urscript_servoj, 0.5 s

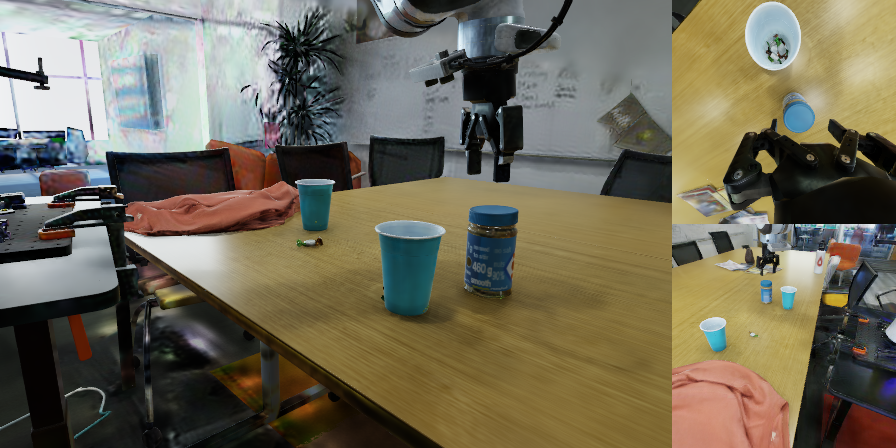R joints -24 53 0 -74 0 131 -1, 694 -308 180, 5 -2 -100, 41 91 0, 87. Camera 158 -759 267, 50 83 -23, 86 -51 0
servoj([-0.4243, 0.9224, 0.0057, -1.2946, -0.0015, 2.2948, -0.0204])
rq_move(0)

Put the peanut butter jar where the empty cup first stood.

servoj([-0.4134, 1.0156, -0.0007, -1.1469, -0.0011, 2.2182, 0.0066])
